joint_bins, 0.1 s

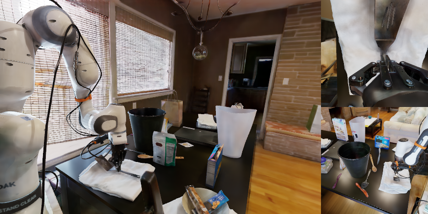R joints 27 8 -16 -157 6 165 72, 383 64 42, -1 -1 -100, 91 41 -1, 10. Camera 6 -610 534, 69 69 -20, 71 -70 3

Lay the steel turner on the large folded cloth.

128 128 128 128 129 129 127 74
